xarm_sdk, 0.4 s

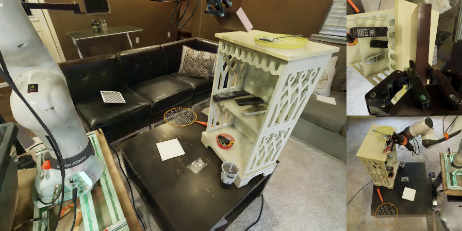R 680 62 839, 72 -12 -69, 68 -8 73, 20. Camera 82 -498 900, 42 70 -58, 85 -52 -1
arm.set_servo_cartesian([679.8, 61.8, 838.7, 133.3, 1.3, 82.0])
arm.set_gripper_position(196)

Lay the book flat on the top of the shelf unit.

arm.set_servo_cartesian([754.6, 68.8, 831.2, 128.2, -0.1, 81.6])
arm.set_gripper_position(0)
